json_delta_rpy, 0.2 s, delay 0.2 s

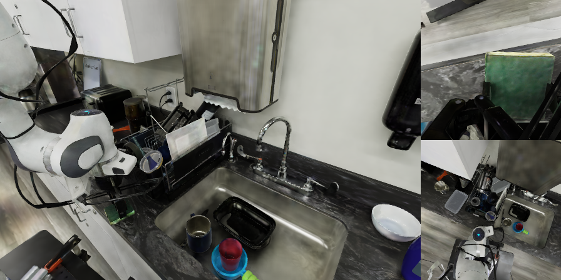R 333 60 198, -2 0 -100, 36 93 0, 64. Camera 75 -471 742, 73 46 -51, 52 -85 -4

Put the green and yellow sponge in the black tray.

{"arm": {"position": {"x": 6.9, "y": -25.0, "z": 0.9}, "rotation": {"roll": -0.3, "pitch": -0.4, "yaw": 4.6}, "grip": 0.28}}
